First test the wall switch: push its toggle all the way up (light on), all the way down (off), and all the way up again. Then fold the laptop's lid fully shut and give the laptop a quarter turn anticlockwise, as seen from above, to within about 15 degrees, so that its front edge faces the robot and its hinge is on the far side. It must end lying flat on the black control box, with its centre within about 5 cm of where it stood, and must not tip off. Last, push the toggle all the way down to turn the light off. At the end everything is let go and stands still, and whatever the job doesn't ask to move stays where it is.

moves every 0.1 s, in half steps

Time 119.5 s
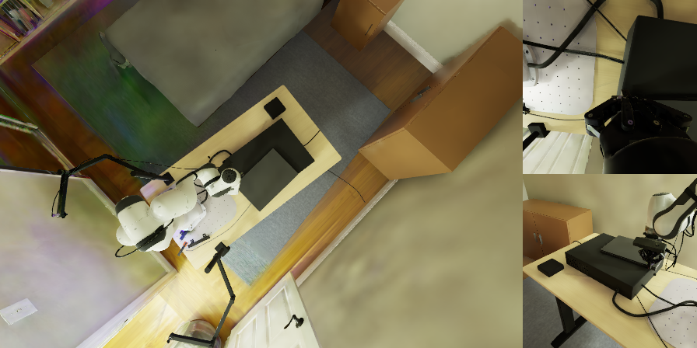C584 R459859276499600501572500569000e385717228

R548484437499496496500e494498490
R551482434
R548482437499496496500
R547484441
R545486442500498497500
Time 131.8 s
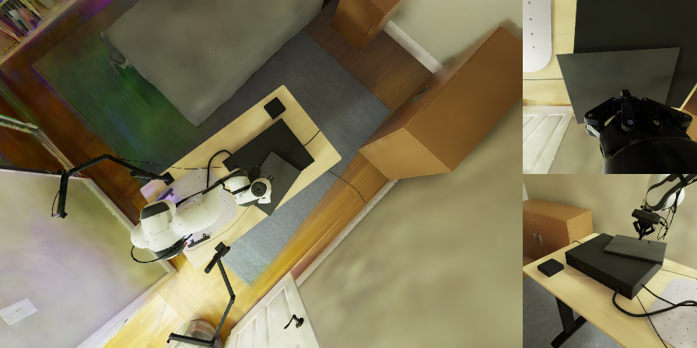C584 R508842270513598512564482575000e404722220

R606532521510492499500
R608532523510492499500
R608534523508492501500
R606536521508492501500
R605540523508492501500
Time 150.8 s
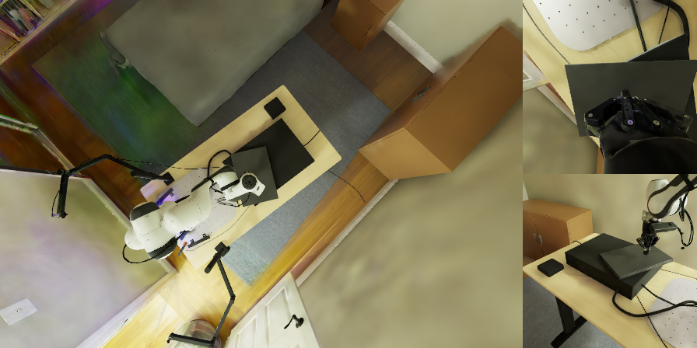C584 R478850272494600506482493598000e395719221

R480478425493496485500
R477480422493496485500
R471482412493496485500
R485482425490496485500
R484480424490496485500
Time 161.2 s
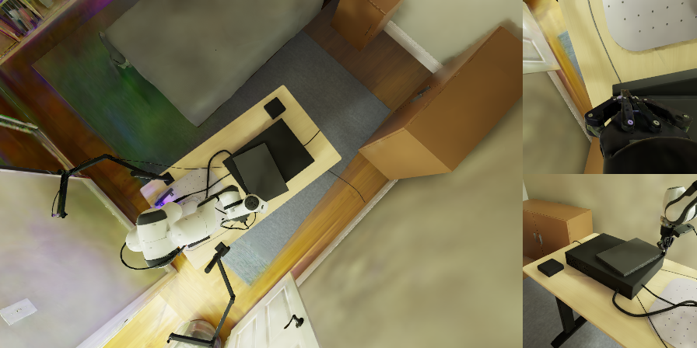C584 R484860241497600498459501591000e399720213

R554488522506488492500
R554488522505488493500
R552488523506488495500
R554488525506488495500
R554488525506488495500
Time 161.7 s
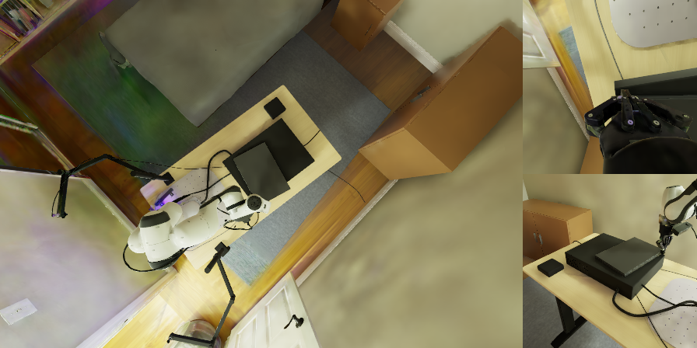C584 R487859241497600497456501590000e401721212

R552488526506488495500
R551488528506488495500
R551486528506488495500
R552488529508488493500
R552490529508488493500
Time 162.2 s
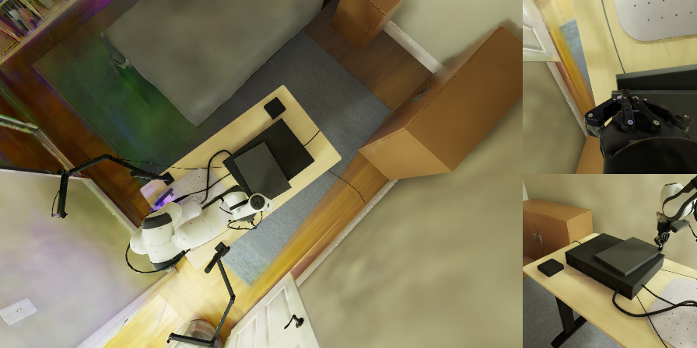C584 R494856243500600499452501588000e404722210

R538500522506488498500
R514510509501490502500
R497518503498492504500
R490520501498492504500
R487516501498492504500
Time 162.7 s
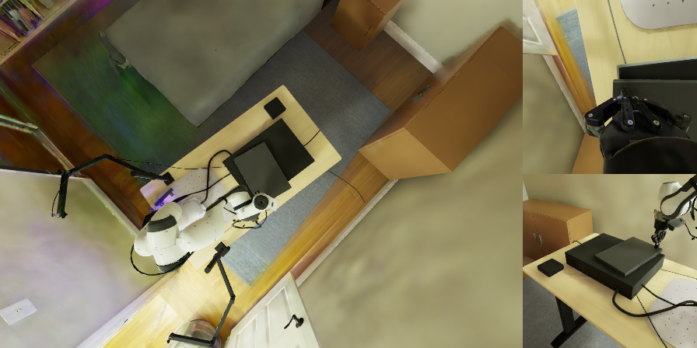C584 R499856245501600501451499587000e407724208

R500500500500500500500
R500500500
hold
R490506501
R486508502
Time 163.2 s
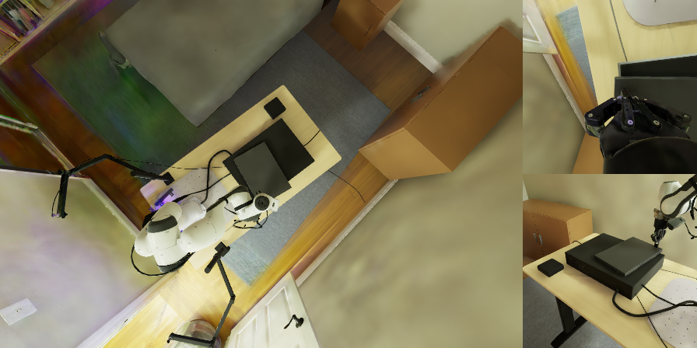C584 R501855245503600502451500587000e408724208

R484508500
R484508500
R484508500e498500501
R484508503e498500501
R486506502
R487504501
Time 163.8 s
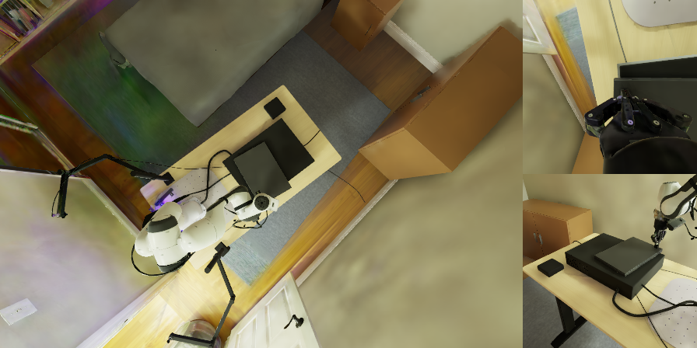C584 R500856245502600502451499587000e408724208

R490502501
R494500500
hold
R499496498
R500496497
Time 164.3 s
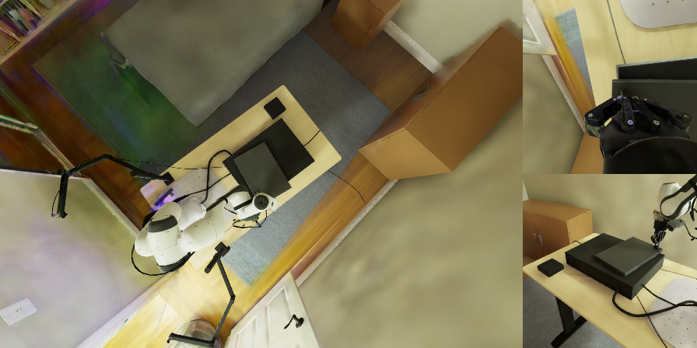C584 R499857246501600502451499587000e408724208

R499496496
R500496494
R500496494
R500498494
R499498496
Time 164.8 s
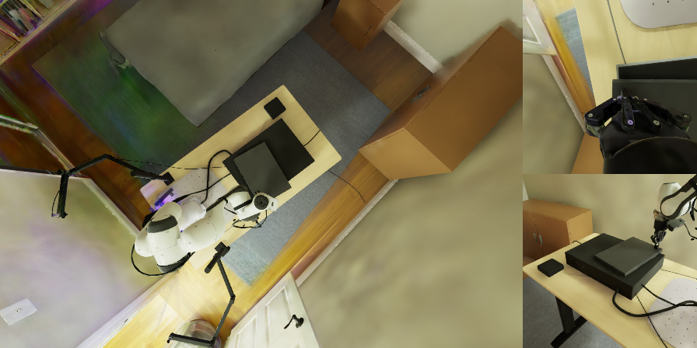C584 R499857246501600502451499587000e408724208

hold
hold
hold
hold
hold
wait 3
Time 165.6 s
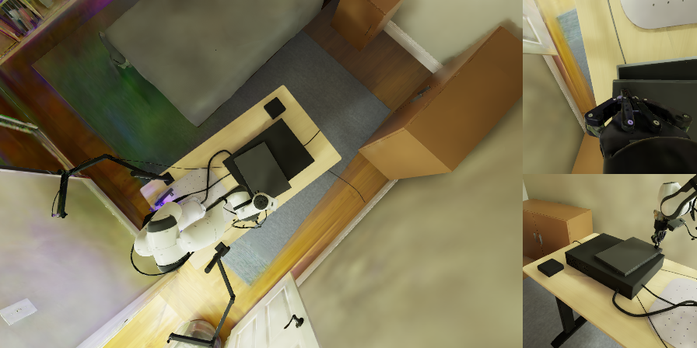C584 R499856245502600501451500587000e407724208

R499464498501500502535
R497426500500500503535
R486394499500500503532
R476374500497498503522
R467366499497496503514
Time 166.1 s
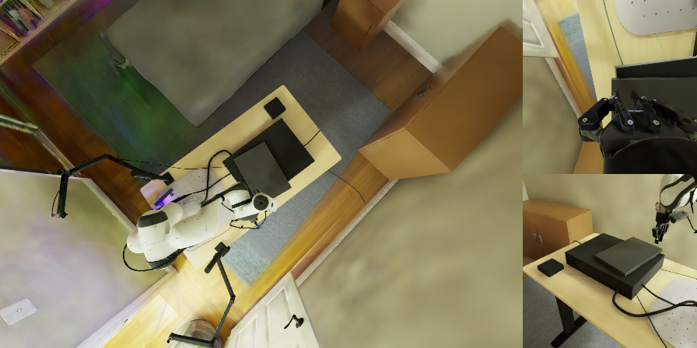C584 R497844245500600501452499588032e398720214

R460366500497496503505
R470402499
R484436500
R495468504
R498490507507496499500
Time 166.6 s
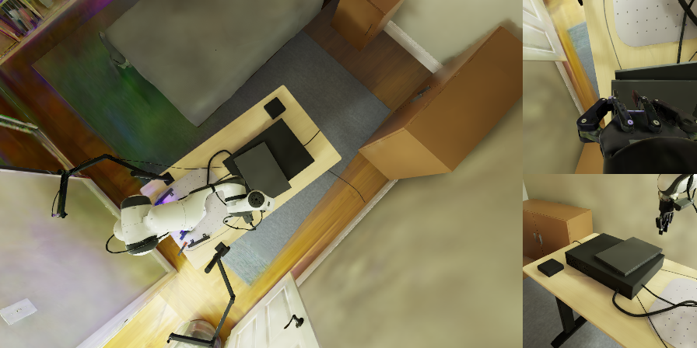C584 R492830244500600496452504588034e384716227

R501498510510496502500
R504498510510496502500
R507494508507496499500
R507494508506498500500
R507494508
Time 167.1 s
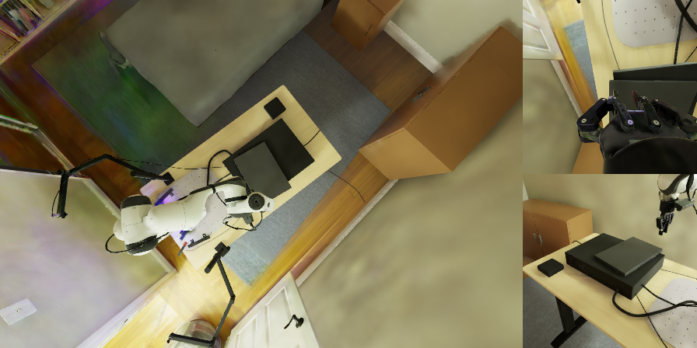C584 R492830244499600499451500587034e384716227

R507494505
R507496505
R504498505
R503500503
hold
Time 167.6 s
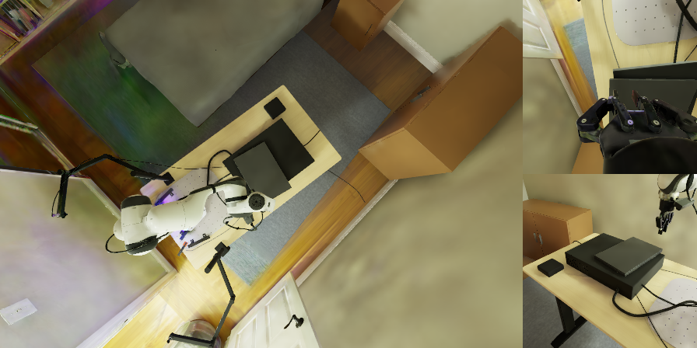C584 R492829245500600500450500587034e384716227

hold
hold
hold
hold
hold
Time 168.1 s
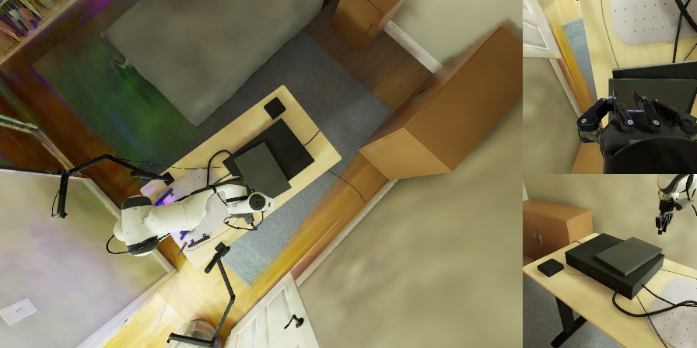C584 R493830245499600500450499587034e385716226

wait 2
R504496489500504497500e492500507
R514484464502516493500e485498507
R529464421507534486500e474498512
R547436371512554477500e459496520
R559404327518572466500e441496527
R557368283520588453500e427498537
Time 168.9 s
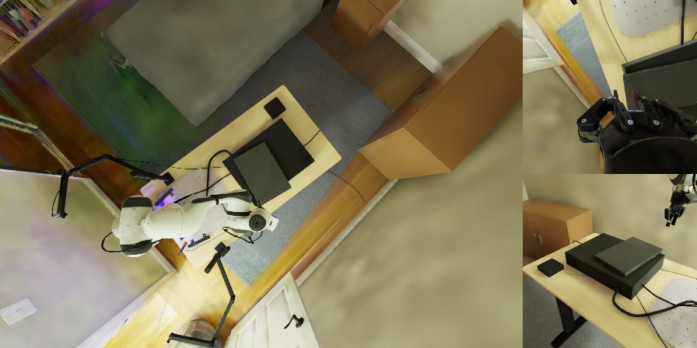C584 R500821226509599508476494597034e381716226

R543330245524600442500e412500545
R520368313515572453500e428502542
R493346297516578446500e417506548
R464314274520588435500e407510555
R460358320515570447500e424510547
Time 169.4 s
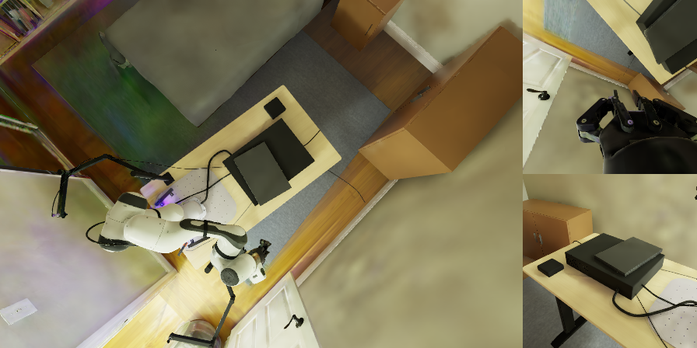C584 R505789183547588508525478594034e369716230

R417326286520580438500e414516554
R376300269525588425500e404524560
R392348324518570442500e424522550
R340332310522574433500e414530556
R302322312525578422500e408538562
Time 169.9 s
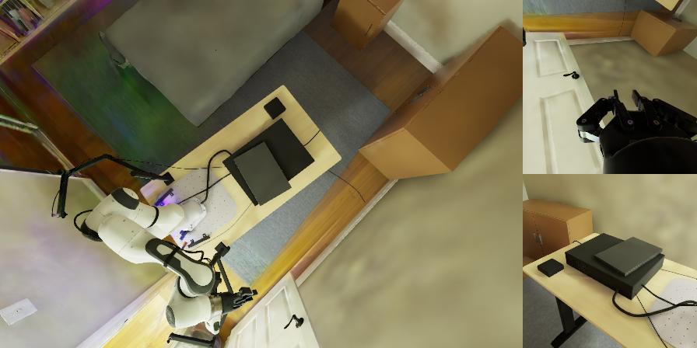C584 R486752143579560489549448570034e355719237

R339374361520562438500e429532549
R300374364523562432500e425538554
R278382373525562428500e424544556
R326424407519548446500e445536543
R311434418519546446500e443540544
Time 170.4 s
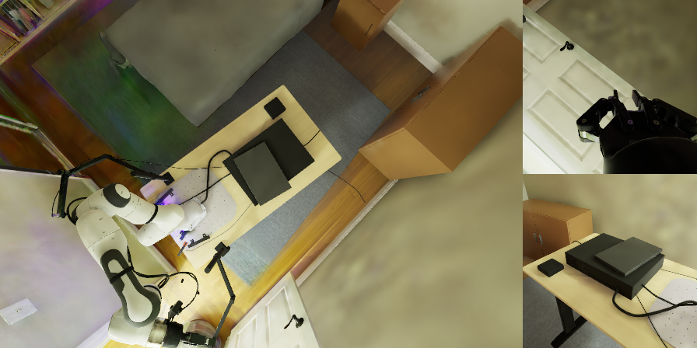C584 R449724116590525464540419544034e343725244

R318450431519542446500e449540542
R329462437519540449500e453538538
R367484457517530461500e465530530
R421504479511518480500e477522523
R467520492508512491500
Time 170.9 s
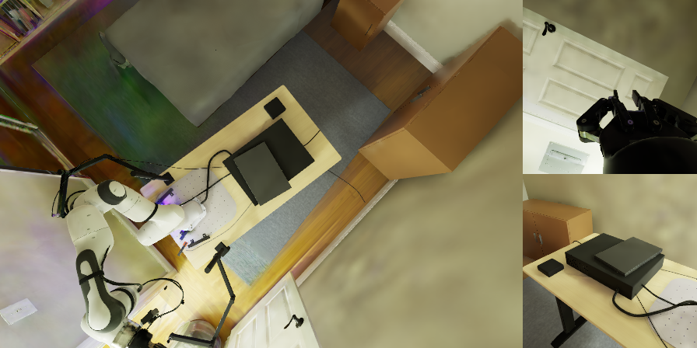C584 R424714107587505450524408532034e336730249

R488526495507508496500
R495528494507508499500
R495528494507508499500
R493526492506508500500
R496522495504506499500
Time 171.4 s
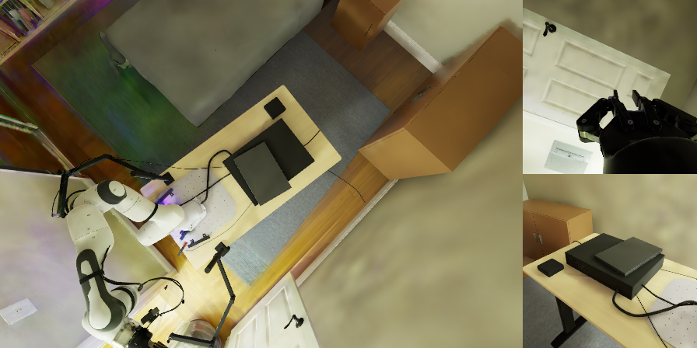C584 R423716106586506449524407529034e336730250

R499514498
R498504501
hold
R500496503
hold
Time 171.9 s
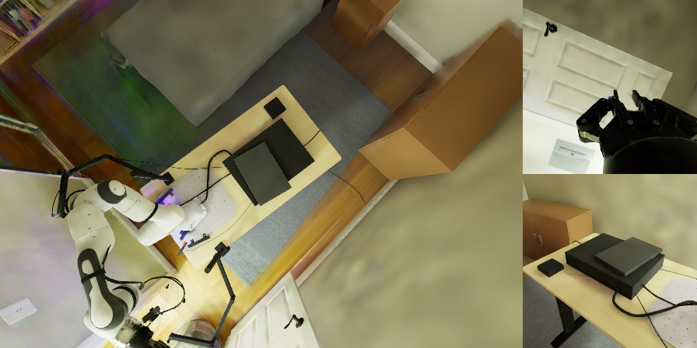C584 R423717106585505447524407528034e336730250

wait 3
R496502495e506498500
R483508483502506499500e514494504
R460516466502514499500e528490508
R430526444504522499500e546484510
R402538427504530499500e566476512
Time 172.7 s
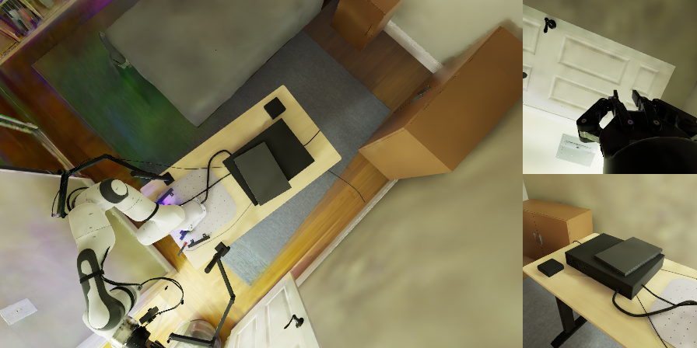C584 R416719103581504442522406524034e339730252

R373548412505538496500e583470507
R345556401506544495500e596464501
R315564401506550495500e606462490
R287568405505556493500e609460476
R259572415505560490500e610460465
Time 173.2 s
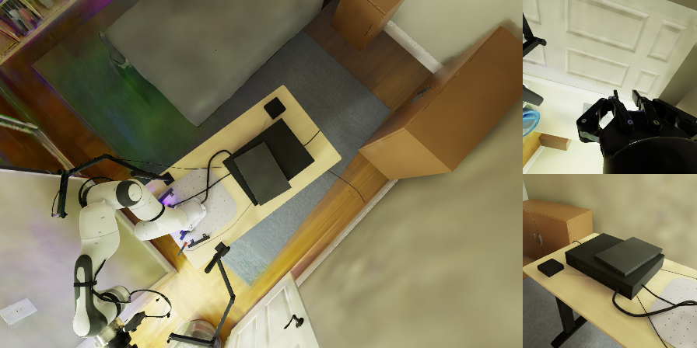C584 R382730086557503418521403512034e354725253

R234576432504564489500e607460449
R211578455501568489500e598462436
R295554472499546493500e567472447
R285554491499548493500e557474437
R261558512498556491500e550476430
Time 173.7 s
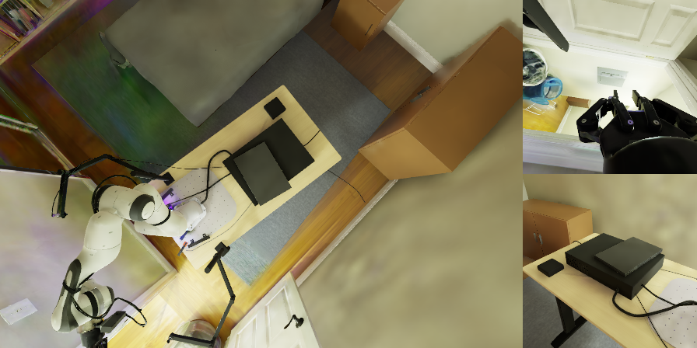C584 R334743081520502402515401501034e369720246

R211566543494568490500e549474420
R282550536495550494500e533480434
R278554558496552495500e522482431
R270558583496556495500e513484427
R244564620495566494500e507484422
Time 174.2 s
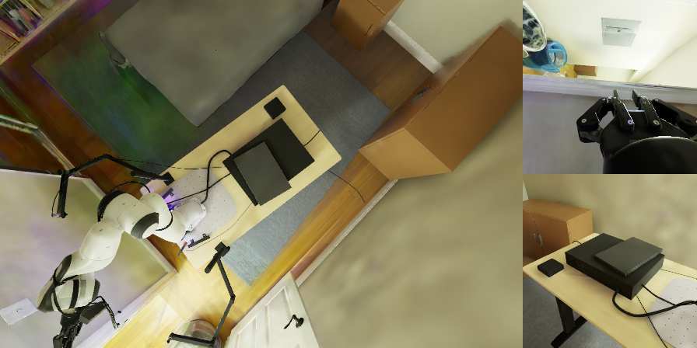C584 R287756095478501402506400498034e375717235

R309546592496548498500e500488439
R321546605494548500500e490490443
R329546617494548500500e485492447
R323550641494554500500e481492448
R332548649494552500500e476494452
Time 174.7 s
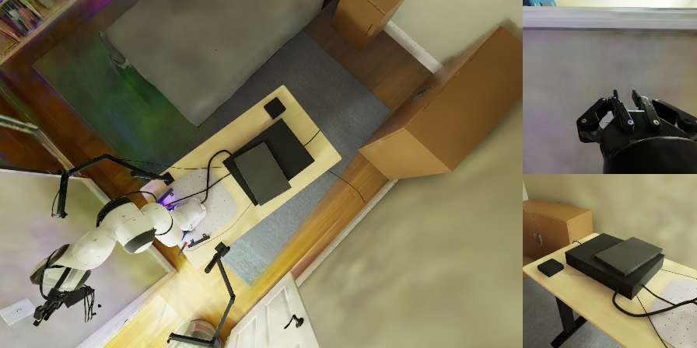C584 R252767120444501417500400498034e375715226

R360542635496544501500e474496459
R397530603497534503500e477496467
R433516566498522504500e482498476
R463502530500510506500e488498484
R480492507499502508500
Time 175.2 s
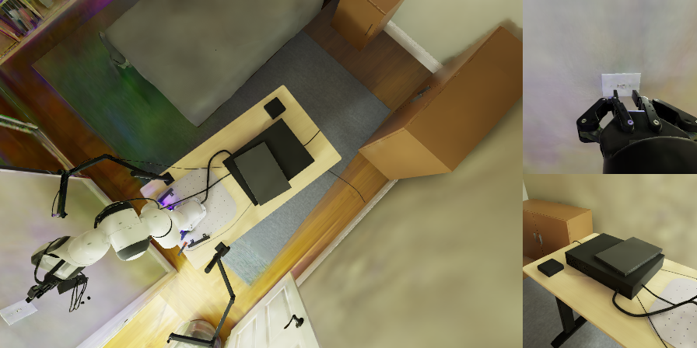C584 R236774138429503430496400500034e373715222

R487488498499500508500
R487488498499500508500
R487488498499500508500
R486488499498500507500
R489490499
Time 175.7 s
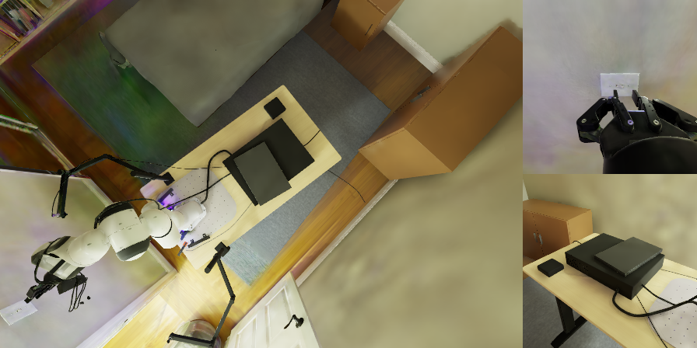C584 R236773138429501429499400500034e373715221

R490494498
R493496498
R495496497
R497498497
hold
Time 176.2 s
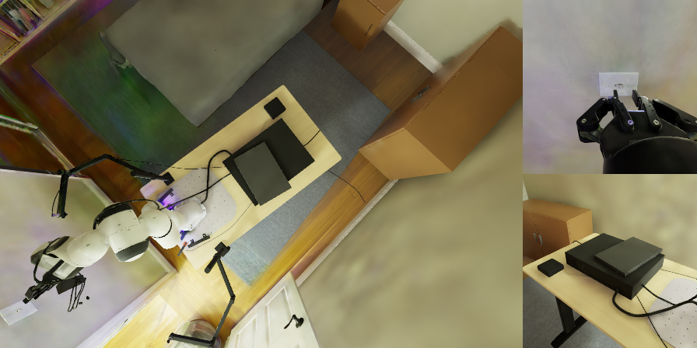C584 R235773138429500430500400500034e372715221

hold
hold
R484502485
R469502471
R468504469
R464506465
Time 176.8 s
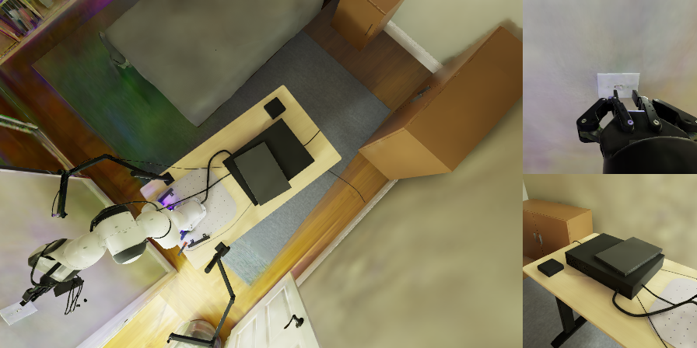C584 R232772135429499430500400501034e369715218

R464508465
R467506468
R471504470
R479504479
R484502482
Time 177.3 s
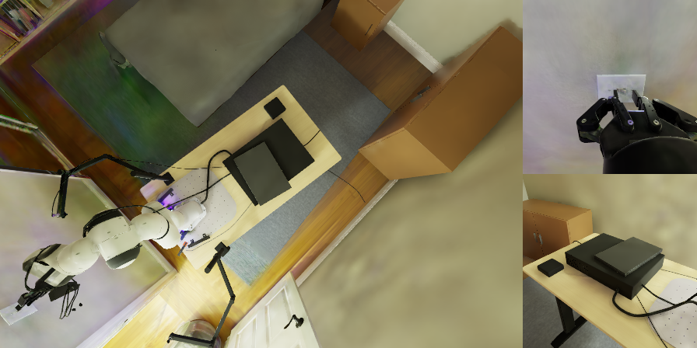C584 R226773130429500430500400501034e363715214

R486502483
R487500482
R491500484
R493500485
R494502487
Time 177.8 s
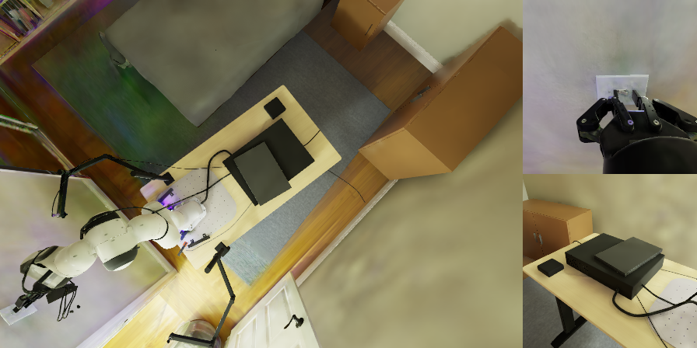C584 R224773128429499430500400501034e360716213

R495502488
R495502488
R498500491
R501500492
R502500493
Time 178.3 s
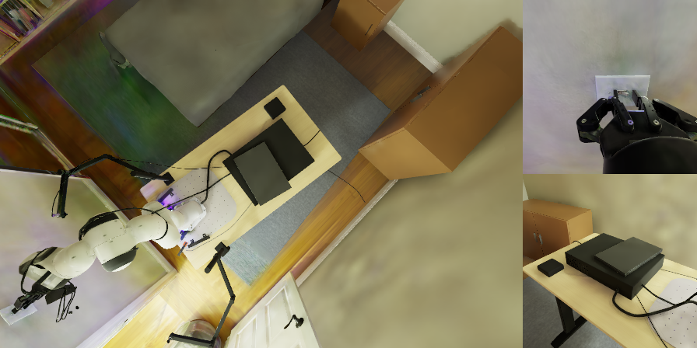C584 R223773127429499430500400501034e359716212

R503502495
R503502495
R505502496
R503502497
hold
hold
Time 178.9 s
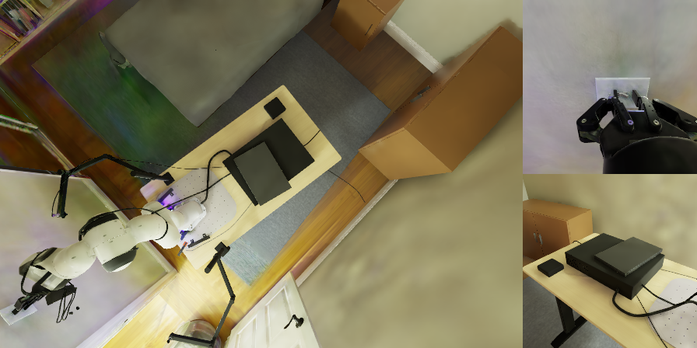C584 R223773126429499429500400501034e359716212

hold
R498500504
hold
hold
R500504500
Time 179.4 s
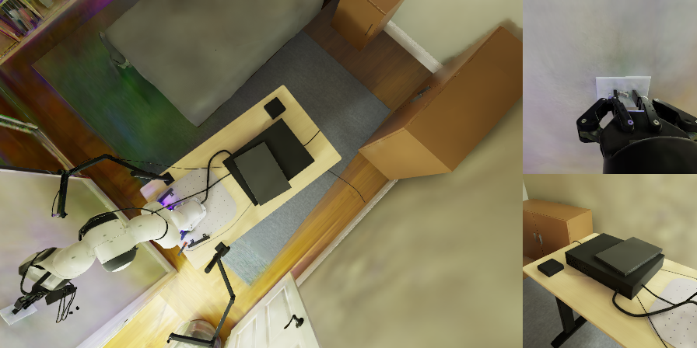C584 R223774127429500430500400500034e359716212

R500512500
R500516500
R502520499
R502522499
R503522500
R504524502
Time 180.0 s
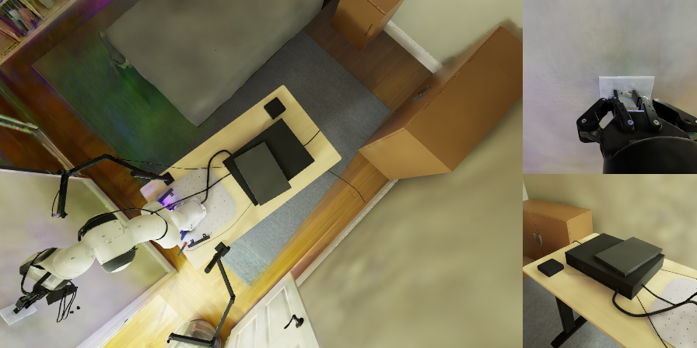C584 R223775127429501430499400500035e358716211

R506530500
R508536503
R510540505
R514544509
R516548512
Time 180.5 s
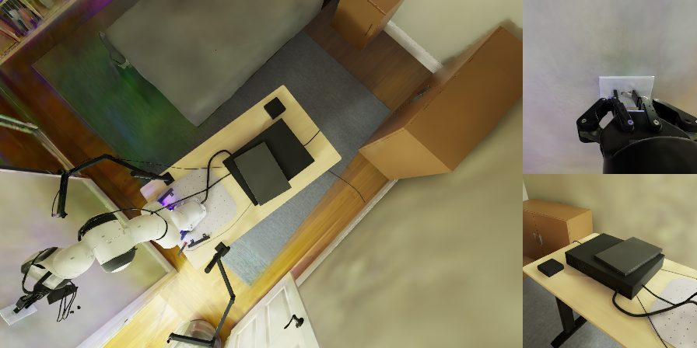C584 R223776127429499430501400501035e358716211

R519548515
R522546516
R536538529503498497523
R550524542502498499523
R564506555500498500540
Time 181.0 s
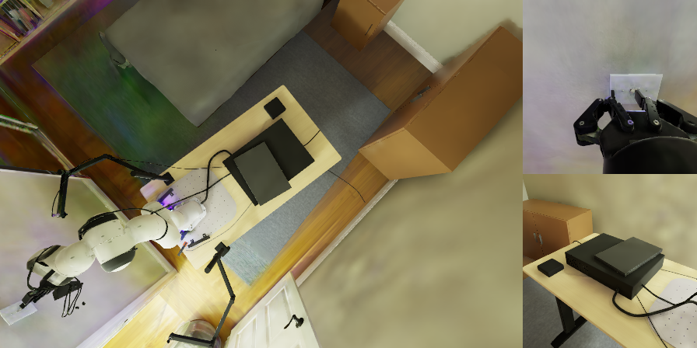C584 R225782130428502431498400499051e359716212

R574486560498498504538
R577474561498496504528
R568474547498494504520
R562478541498494504511
R554482535500494503500
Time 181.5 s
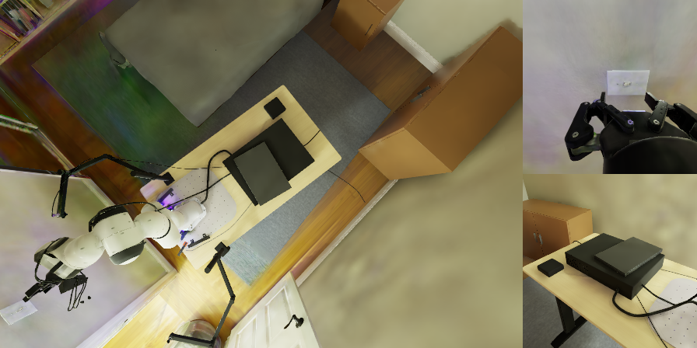C584 R233779138427501431499400499084e368715219

R549488532498494501500
R543490528
R539492527
R538492525
R537492524
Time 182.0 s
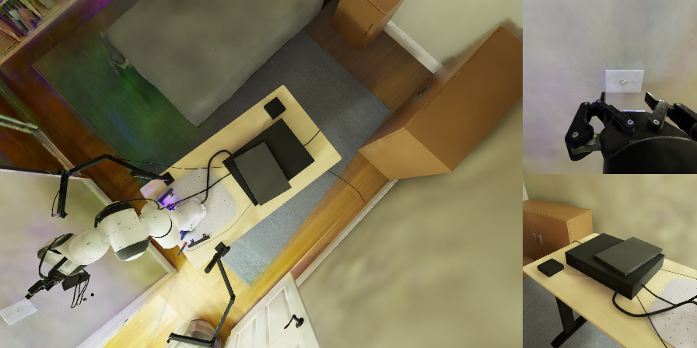C584 R236777141427500431500400499084e372715222

R537490524
R534492521
R530494516
R526496515
R523498512
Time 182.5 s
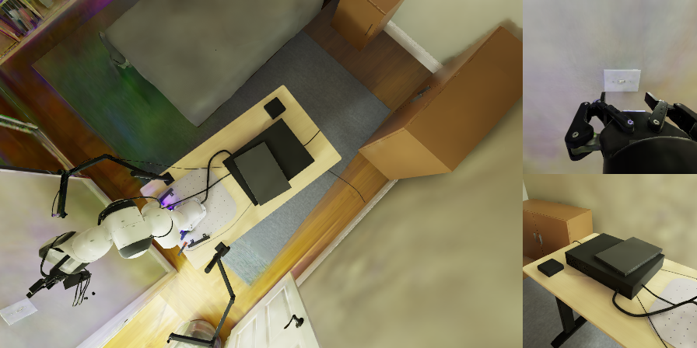C584 R238776143427500431500400500084e375715224

R520500511
R519500510
R518498508
R514496504
R510496499
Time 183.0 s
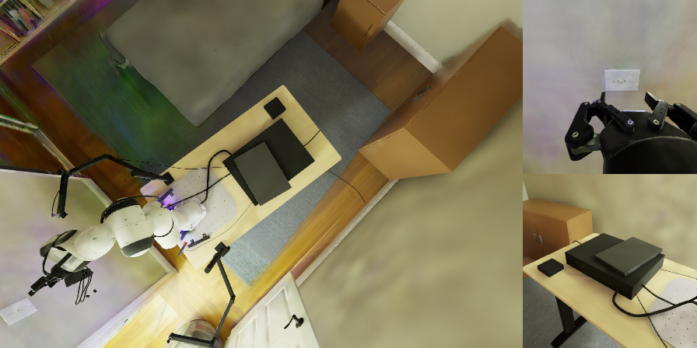C584 R240776145428501430499400500084e377715225

R506498495
R500500494
R498500494
R497500497
R496502498
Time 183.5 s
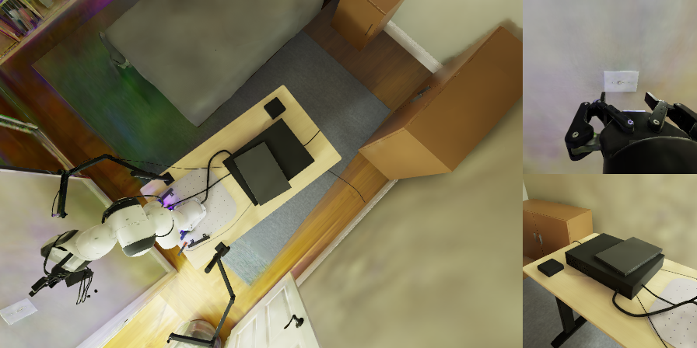C584 R241776144429500430500400500084e378716225

R496502498
R496504498
R496504498
R496504498
R496504498
R496502498
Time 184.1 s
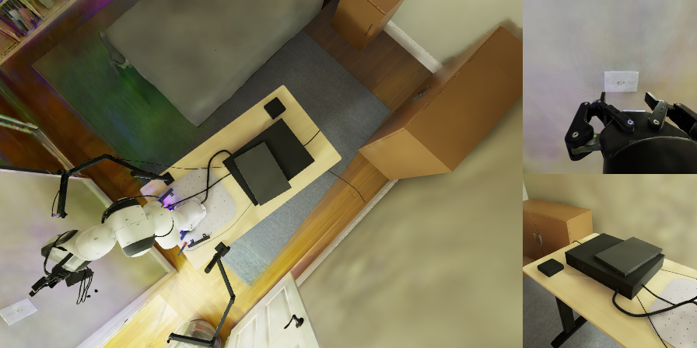C584 R241776144429500429500400500084e378715225

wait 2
R497496500
R497496500
R497496500
R497496500
R497498500
hold
